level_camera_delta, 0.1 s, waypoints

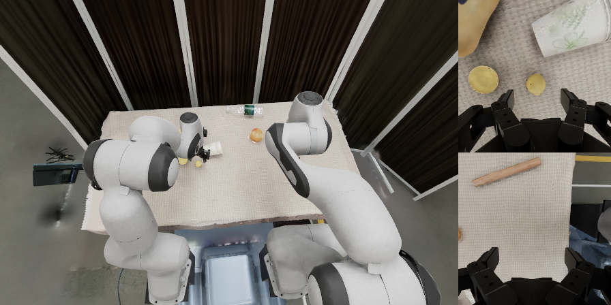R 240 832 481, 2 100 -1, 7 -1 -100, 85. L -149 1067 598, 0 100 -1, 99 0 -13, 61. Camera 1137, 1 86 51, 100 -1 0

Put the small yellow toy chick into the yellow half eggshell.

L500513501501500501501
